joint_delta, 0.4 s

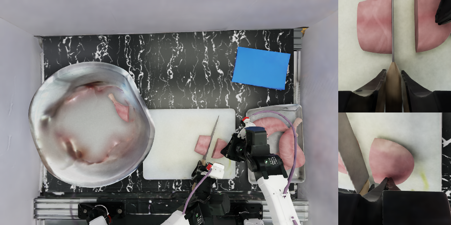R joints 5 97 63 -50 -17 24, 282 -222 56, 9 29 -95, -30 -91 -30, 0. L joints -73 122 87 -24 -39 -40, 223 -135 45, 71 -21 -67, -32 -95 -4, 20. Camera 455 0 852, -2 1 -100, 0 -100 -1

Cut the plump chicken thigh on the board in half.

R501510516487506505500 L490488531474496486480
